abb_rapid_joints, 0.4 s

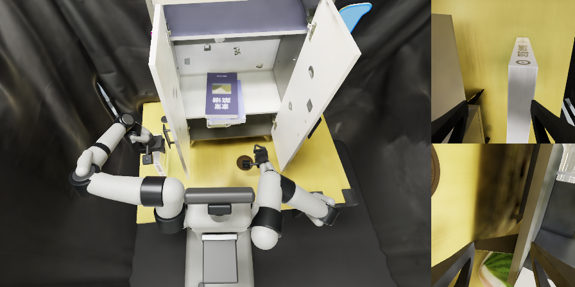R joints 11 67 -33 -123 -52 26 2, 423 -225 126, 88 16 -46, 43 19 88, 56. L joints -63 75 -64 -100 -48 -69 -36, 340 281 298, -6 -16 -99, -1 99 -16, 62. Camera -176 11 1321, 48 -1 -88, -3 -100 -1
T_ROB_R: MoveAbsJ [10.6,67.0,-33.1,-122.7,-51.9,25.9,1.9], vmax, fine, tool0;
T_ROB_R: g_MoveTo 55.8;
T_ROB_L: MoveAbsJ [-63.4,75.3,-64.3,-100.2,-47.9,-68.5,-36.2], vmax, fine, tool0;
T_ROB_L: g_MoveTo 61.6;

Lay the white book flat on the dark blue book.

T_ROB_R: g_MoveTo 56.2;
T_ROB_L: MoveAbsJ [-65.4,65.6,-63.8,-88.0,-44.4,-73.1,-45.6], vmax, fine, tool0;
T_ROB_L: g_MoveTo 62.0;
